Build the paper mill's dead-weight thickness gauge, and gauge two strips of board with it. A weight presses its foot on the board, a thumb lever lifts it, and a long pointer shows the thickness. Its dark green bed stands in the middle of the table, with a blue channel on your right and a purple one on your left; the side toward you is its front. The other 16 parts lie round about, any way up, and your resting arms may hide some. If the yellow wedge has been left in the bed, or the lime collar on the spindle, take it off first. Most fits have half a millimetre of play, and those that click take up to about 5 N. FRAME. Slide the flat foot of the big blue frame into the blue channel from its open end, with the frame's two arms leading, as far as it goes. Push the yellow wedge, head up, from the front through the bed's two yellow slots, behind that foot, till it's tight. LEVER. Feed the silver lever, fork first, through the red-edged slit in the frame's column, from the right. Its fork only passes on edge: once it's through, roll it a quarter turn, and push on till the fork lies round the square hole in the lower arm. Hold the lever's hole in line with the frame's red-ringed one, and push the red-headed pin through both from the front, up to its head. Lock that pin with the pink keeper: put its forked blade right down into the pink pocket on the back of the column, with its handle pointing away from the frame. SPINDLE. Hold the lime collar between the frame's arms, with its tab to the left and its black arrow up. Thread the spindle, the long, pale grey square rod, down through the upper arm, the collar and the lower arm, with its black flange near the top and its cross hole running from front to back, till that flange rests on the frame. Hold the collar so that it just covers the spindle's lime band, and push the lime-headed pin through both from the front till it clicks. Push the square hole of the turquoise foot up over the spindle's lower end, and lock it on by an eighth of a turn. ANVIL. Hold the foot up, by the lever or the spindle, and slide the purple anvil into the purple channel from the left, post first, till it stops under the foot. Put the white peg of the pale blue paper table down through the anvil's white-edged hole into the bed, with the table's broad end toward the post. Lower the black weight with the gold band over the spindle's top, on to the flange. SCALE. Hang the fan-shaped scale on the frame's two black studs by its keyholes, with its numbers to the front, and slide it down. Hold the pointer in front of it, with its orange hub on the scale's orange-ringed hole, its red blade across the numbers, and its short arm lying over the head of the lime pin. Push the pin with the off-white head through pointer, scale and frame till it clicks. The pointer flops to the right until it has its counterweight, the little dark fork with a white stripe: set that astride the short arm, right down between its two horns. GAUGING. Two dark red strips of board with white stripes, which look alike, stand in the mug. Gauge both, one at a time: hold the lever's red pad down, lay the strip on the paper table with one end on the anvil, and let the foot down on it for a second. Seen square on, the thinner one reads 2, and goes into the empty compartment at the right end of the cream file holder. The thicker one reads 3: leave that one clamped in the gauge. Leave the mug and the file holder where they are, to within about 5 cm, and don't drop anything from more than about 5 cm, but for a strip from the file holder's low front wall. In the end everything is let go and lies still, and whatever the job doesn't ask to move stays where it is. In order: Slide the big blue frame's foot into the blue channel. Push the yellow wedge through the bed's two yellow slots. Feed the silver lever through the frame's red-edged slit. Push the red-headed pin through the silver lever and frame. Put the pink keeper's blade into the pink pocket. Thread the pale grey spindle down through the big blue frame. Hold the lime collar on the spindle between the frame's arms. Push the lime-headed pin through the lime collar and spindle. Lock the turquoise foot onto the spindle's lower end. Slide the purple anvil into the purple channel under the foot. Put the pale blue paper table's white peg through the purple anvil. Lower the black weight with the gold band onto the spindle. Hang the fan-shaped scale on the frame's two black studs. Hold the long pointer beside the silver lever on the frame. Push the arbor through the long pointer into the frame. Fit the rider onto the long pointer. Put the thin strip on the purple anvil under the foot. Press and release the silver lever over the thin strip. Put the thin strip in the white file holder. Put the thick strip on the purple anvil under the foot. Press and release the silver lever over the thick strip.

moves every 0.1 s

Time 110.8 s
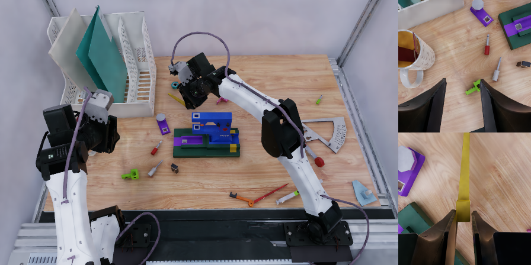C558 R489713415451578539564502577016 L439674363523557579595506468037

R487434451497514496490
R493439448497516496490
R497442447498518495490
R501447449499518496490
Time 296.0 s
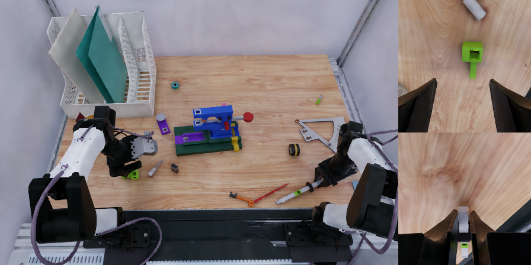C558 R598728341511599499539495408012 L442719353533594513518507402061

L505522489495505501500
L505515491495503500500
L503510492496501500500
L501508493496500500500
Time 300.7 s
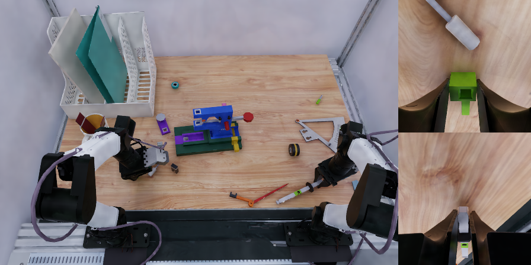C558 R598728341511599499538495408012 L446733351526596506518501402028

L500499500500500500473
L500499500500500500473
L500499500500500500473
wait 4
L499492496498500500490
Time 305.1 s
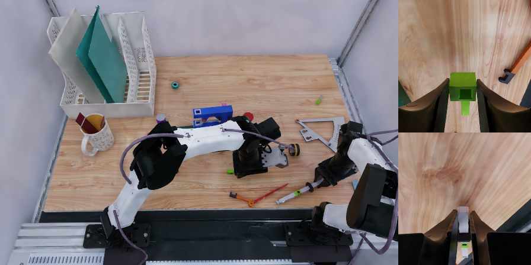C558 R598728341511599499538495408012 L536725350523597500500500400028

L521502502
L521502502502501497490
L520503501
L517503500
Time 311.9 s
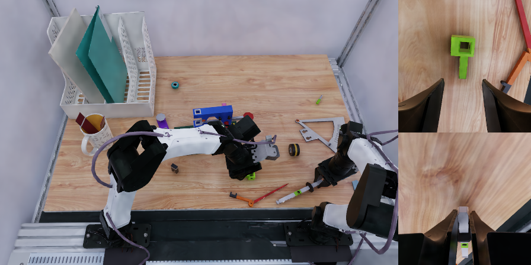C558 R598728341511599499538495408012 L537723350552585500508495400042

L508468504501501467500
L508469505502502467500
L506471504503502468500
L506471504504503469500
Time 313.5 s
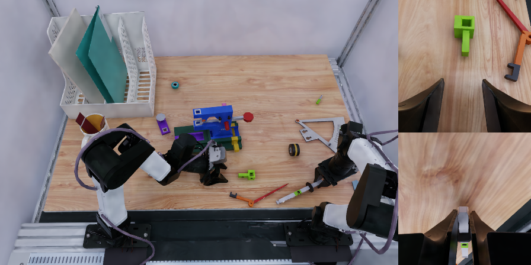C558 R598728341511599499538495408012 L526725350594533504504498400042

L501491500505504490500
L501491500504504493500
L504492500503503494500
L507494499503502495500
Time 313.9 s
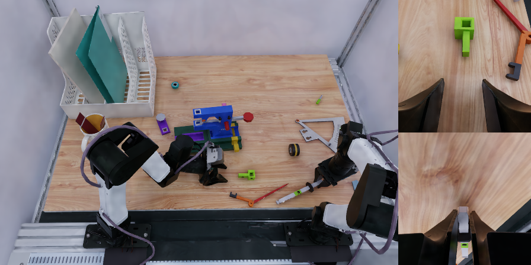C558 R598728341511599499538495408012 L526725350596529503503500400042

L507494499502502496500
L509495497502503496500
L510493498502503496500
L513493497503503496500
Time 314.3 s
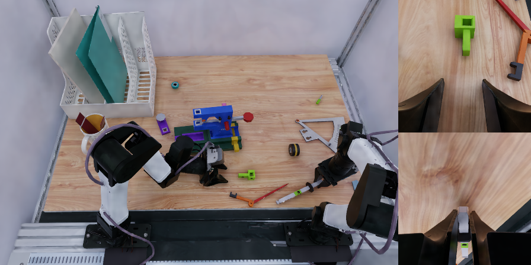C558 R598728341511599499538495408012 L526727350596529503503499400042

L514493497503503497500
L513490499504503496500
L511488503504502496500
L509489505504501496500
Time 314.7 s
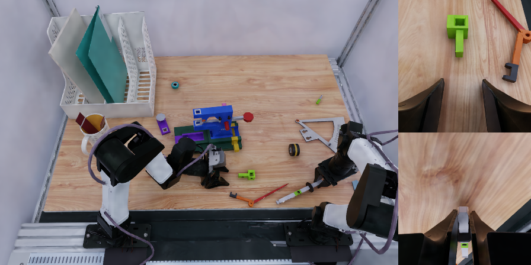C558 R598728341511599499538495408012 L528728348596529501502498400042

L509488505504501496500
L509488505504501496500
L508489504503501496500
L506492502502501497500
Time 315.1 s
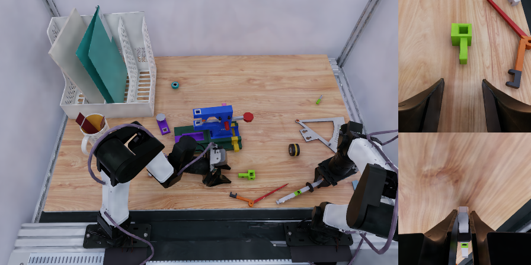C558 R598728341511599499538495408012 L529725350596527502501501400042

L503496500
L501498499
hold
hold
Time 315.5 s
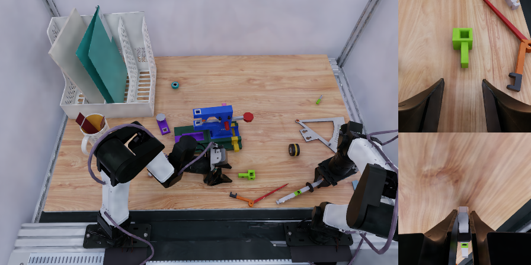C558 R598728341511599499538495408012 L530724350597526502501502400042

hold
L505501499500500501500
L511501500499499502500
L516501500
L516504501499498503500
L511508502499497503500
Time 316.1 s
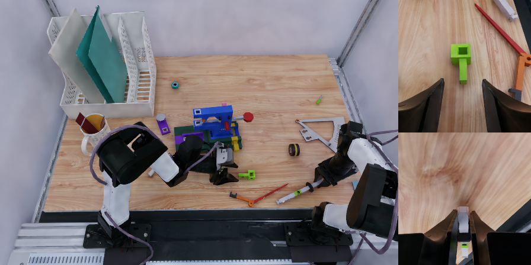C558 R598728341511599499538495408012 L536722349597524500499504400042

L507510502498497504500
L506511502498497503500
L506509502499498502500
L506508502499498502500
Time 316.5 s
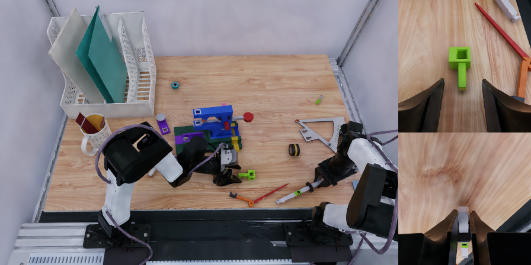C558 R598728341511599499538495408012 L538725349597526500500502400042

L504508502
L503507502
L502506503
L501505503
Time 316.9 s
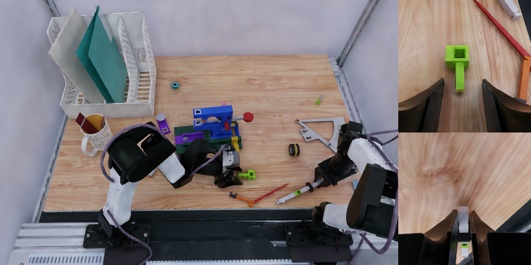C558 R598728341511599499538495408012 L539727349596527500500501400042

L501502504
L501500504
L500500504
L500501503
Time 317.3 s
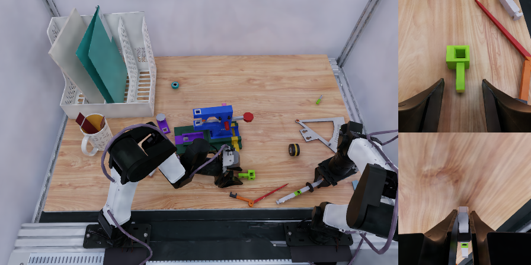C558 R598728341511599499538495408012 L539727349596527501500502400042

L500501503
L500501502
hold
hold
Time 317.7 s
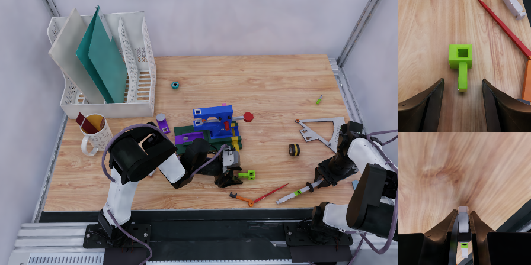C558 R598728341511599499538495408012 L539727350596527502501502400042

hold
hold
L500500500500501501460
L500500500500501501460
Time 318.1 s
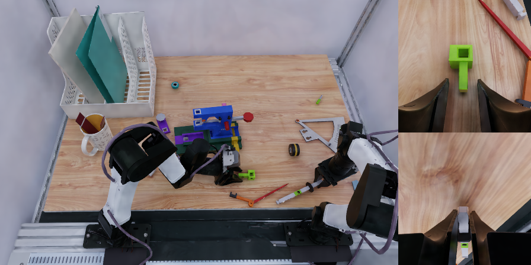C558 R598728341511599499538495408012 L539727350596527502502502400020

L500500500500501501471
L499501498499501501492
L498501498500501501492
L499501499500501500492
L499501499
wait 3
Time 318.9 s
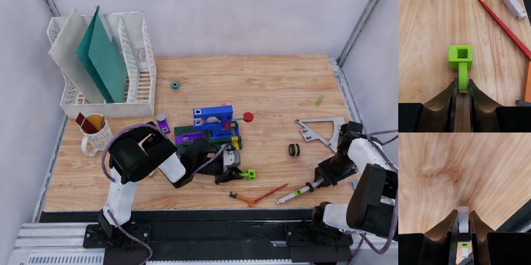C558 R598728341511599499538495408012 L539727350596527502501502400010

hold
hold
hold
hold
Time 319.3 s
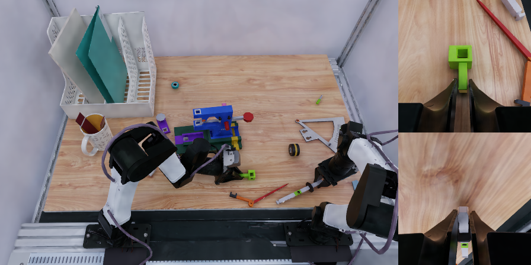C558 R598728341511599499538495408012 L539727349596527501500502400010

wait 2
R498493495498500501490 L498496499499500502492
R497486490496500501490 L497491498497500503491
R498473491496501501490 L496481497497500503492
R498461494 L495472497498500503492
R496451506503497496490 L488469500500501502491
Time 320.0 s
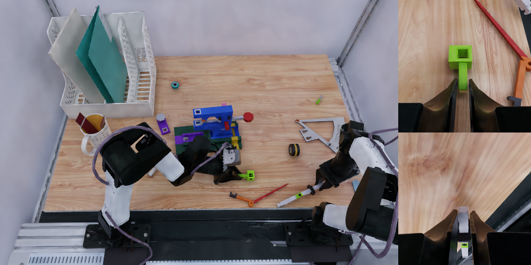C558 R598723338511599495538491408012 L538724348595530500500499400010

R492448514507494492490 L481469503501501502491
R482448516509488488490 L469474507501502504491
R475448518510485487490 L457479510501501506491
R472448520512483485490 L451482510500501507491
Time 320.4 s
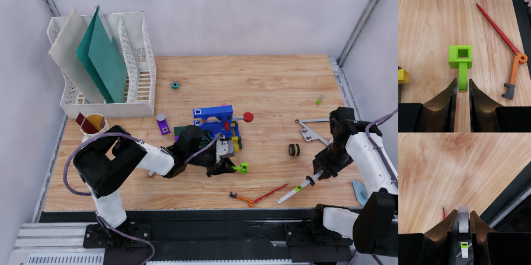C558 R592710342521598506552494415012 L530715352595532501500501400010

R473448522514484484490 L450483507500502507491
R472448524516484484490 L450487505499503507491
R472448526518484483490 L451488504498504507491
R468445529520482483490 L453485507498504506491
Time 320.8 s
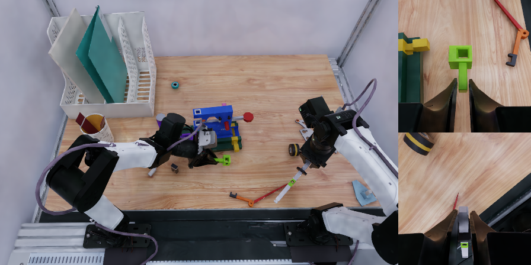C558 R582698347531592524570495429012 L515711356592538502501502400010

R465444532521481483490 L456479509499504504491
R461442534523480483490 L458476510499504502491
R459440535525480483490 L459477508498504501491
R457440535527481485490 L460479508498504500491
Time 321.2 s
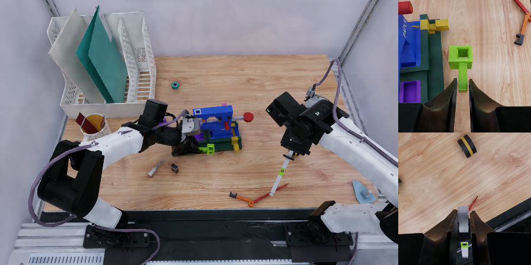C558 R568685355534581548586493450012 L503704364591541503502503400010

R456439536527481486490 L461479507497504498491
R456441536528483488490 L461479510497503496491
R455440536528483489490 L462480512496502495491
R453440536529484491490 L463484518495500493491
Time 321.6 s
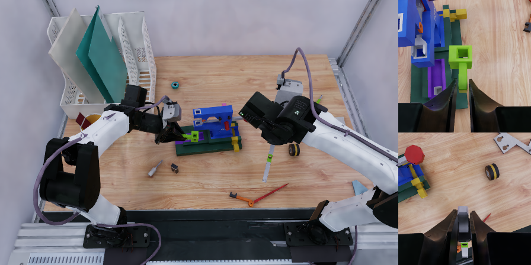C558 R554674362531566569594490468012 L490698372592540506504505400010

R449438537530484494490 L465484522495498491491
R447436537531485497490 L471487524496497489491
R446435536531486499490 L477489524497496488491
R449436533530488501490 L488492516497497490491
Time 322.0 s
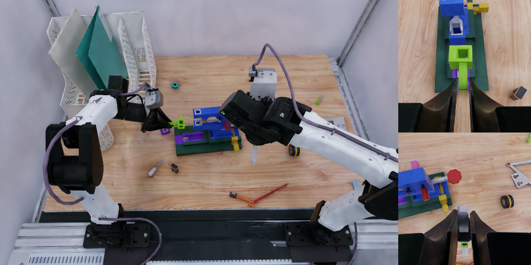C558 R540665370520549585598488484012 L479696383593534511510504401010

R451437531529490503490 L495494509497498491491
R455439528527491505490 L501494503498499493491
R457440526526493506490 L503494503498499494491
R459441524525494508490 L505496503498499494491
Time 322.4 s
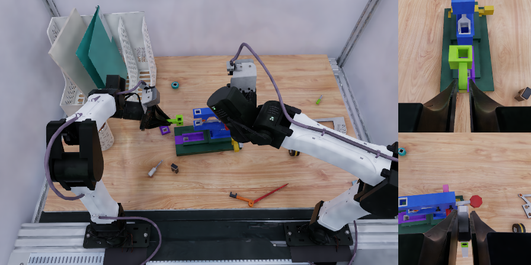C558 R528657377510534594599487494012 L479695385594531513512505401010

R460444522524494509490 L507498502497499494491
R460445521523495510490 L510500499496499495491
R460447519522495511490 L512502495495499495491
R460451519521495511490 L512501493494500496491
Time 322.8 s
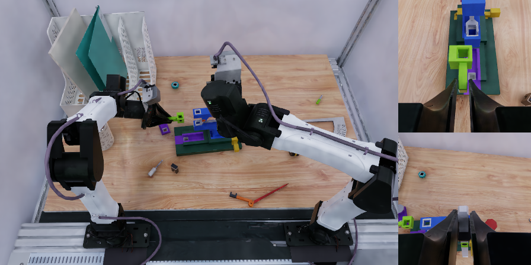C558 R517650382502520598599489500012 L480696387594530515514505401010

R458453518520494512490 L513499492495501496491
R460455516518495513490 L511495493496501497491
R462456514517494514490 L509496491496501497491
R466458511515494515490 L507497490496501497491
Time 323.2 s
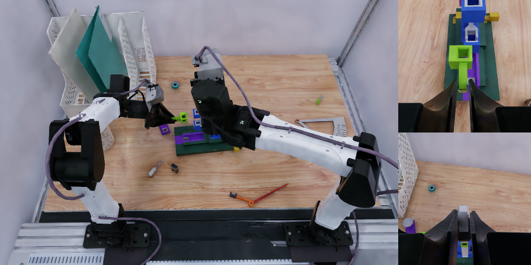C558 R507649388499511599599488503012 L482696387595529514514504401010

R470457508514494517490 L505498490496501498491
R477460505512495517490 L504497490497501498491
R481464503511496517490 L503497491497501498491
R484471503510496517490 L503497491497501498491
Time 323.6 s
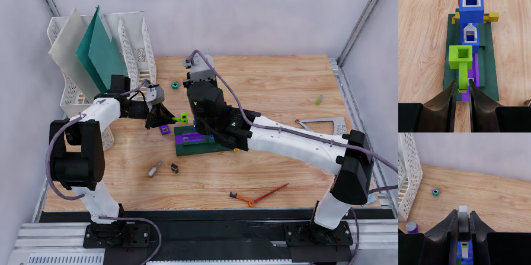C558 R503649389497508600599486504012 L483697387595529514514503401010

R486476502509497517490 L503497491497500498491
R487476501508497517490 L503497491497500498491
R488476501507497517490 L503496493
R488476501507496516490 L502494498
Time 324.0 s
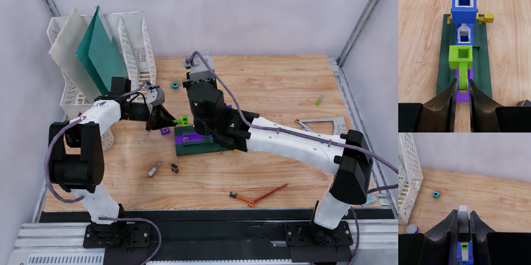C558 R503649390497506600599487504012 L483696385595528513514500401010

R488476500507496516490 L501496500
R488477500507496515490
R488476500506496515490
R488477500506496515490
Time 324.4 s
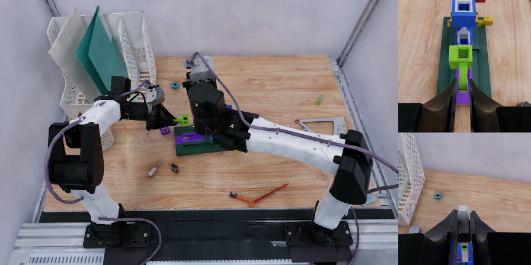C558 R502649390496505600599490505012 L484696385595527513514500401010

R490477500506497514490
R493479500505498512490
R496481501505500509490
R499484501504500507490
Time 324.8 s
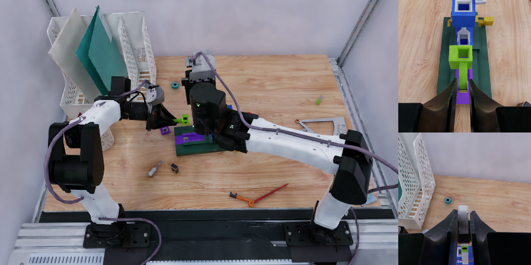C558 R500646390493501600600499507012 L484695385595527513514500401010

R500487501503501505490
R502494501
R504499500
R503500500499501496490
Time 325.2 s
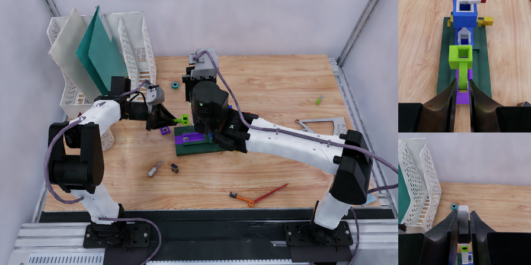C558 R499644390492499600600504508012 L484695385595527513514500401010

R503501500499501496490
R503501500499501496490
R503503500498501496490
R503504500498501496490
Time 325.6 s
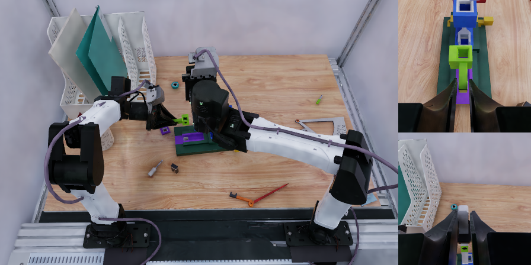C558 R499643390492499600600503508012 L484695385595527513514500401010

R503504500499501497490
R502503500
R502502500
hold
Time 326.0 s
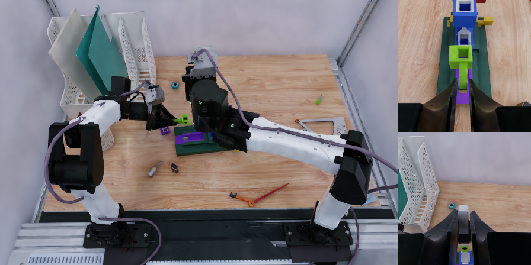C558 R499643390493500600600501507012 L484696385595527513514500401010

hold
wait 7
L502499502
R500501500501500501490 L505499503
R499501499 L508498504
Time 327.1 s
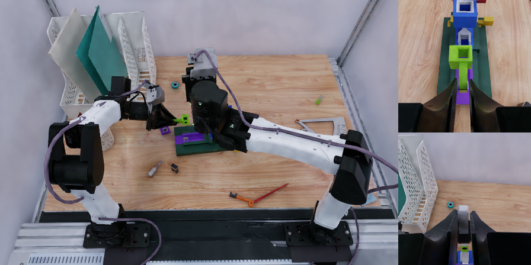C558 R500644390493500600600501507012 L484695385595527513513501401010

R500501499 L511498504
R500501499 L512499503
R500501499 L511500503500498500491
R499500498 L511500504
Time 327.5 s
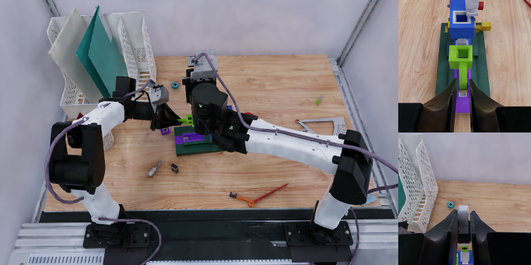C558 R500646390493499600600501507012 L488695384596526511512500401010

R500499498 L511499505501497501491
R500498499 L511498507502497502491
R500498499 L510498507502497502491
R499498498 L508499507501497502491
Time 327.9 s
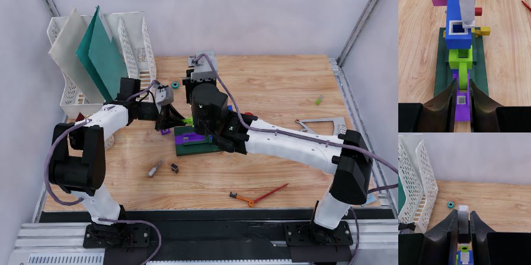C558 R500646390494499600600501506012 L491695384596525511511501401010

R499497498 L508500507501497502491
R499498498 L507501506500497502491
R499498499 L506502505500498502491
R499498499 L504502505500498502491
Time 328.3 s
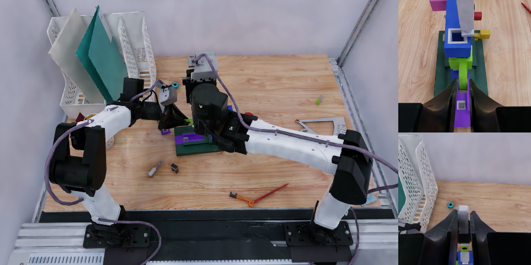C558 R500646390494499600600501506012 L494695384596525511511501401010

R499498498 L501502506500497502491
R499498499 L500502506500497502491
R499498499 L500502506500497502491
R500498499 L500502506500497502491
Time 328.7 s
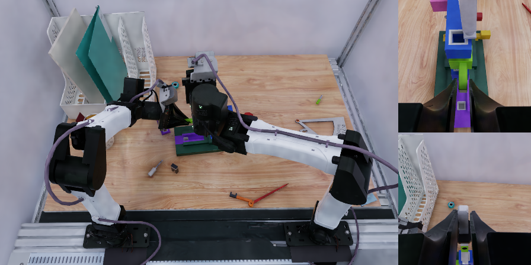C558 R499646390494499600600501507012 L494695385596526511512501401010

R500498500 L500502505500498502491
R500498500 L500502504
L500501503
L500500502
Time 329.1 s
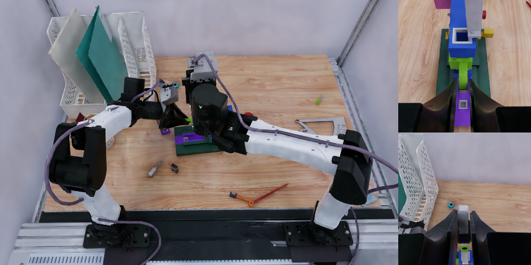C558 R499646390494499600600501507012 L494695386595527513513501401010

hold
hold
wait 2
R500497500502499500490
R500495500503499501490
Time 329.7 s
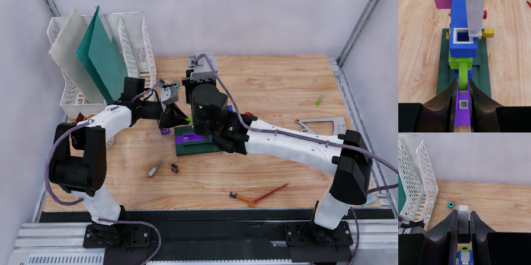C558 R499645390494498600600501507012 L494695386595527513513501401010

R500496499503499501490
R500499499503499501490
R501502499 L500502499
R501504498503499499490 L500502499
